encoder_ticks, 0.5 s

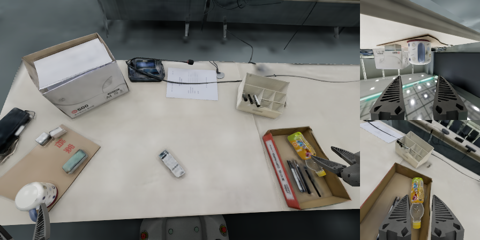R joints -94 -66 35 -103 36 -40 21, 472 -586 124, 62 -6 -78, 29 -91 30, 78. L joints 95 15 -13 -81 150 53 -4, 323 560 134, 90 43 7, -43 90 0, 119. Camera 365 63 760, 42 -7 -91, -6 -100 5
984,1294,2442,876,2463,1593,2283,78,3128,2222,1906,1130,3757,2649,1999,119

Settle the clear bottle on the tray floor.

959,1306,2461,855,2461,1578,2282,78,3128,2222,1906,1130,3757,2649,1999,120
